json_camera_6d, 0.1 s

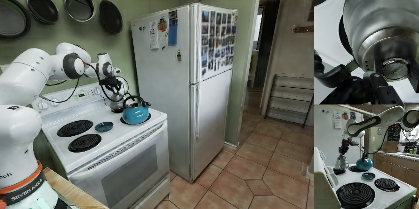R -344 -99 1299, 11 74 67, -99 3 13, 34. Camera 545, -8 -92 -37
{"arm": {"position": [-0.344, -0.099, 1.299], "rotation": [-0.079, 0.674, -0.735, -0.991, 0.030, 0.133], "gripper": 0.034}}

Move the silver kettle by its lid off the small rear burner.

{"arm": {"position": [-0.345, -0.094, 1.299], "rotation": [-0.079, 0.673, -0.735, -0.991, 0.025, 0.129], "gripper": 0.000}}
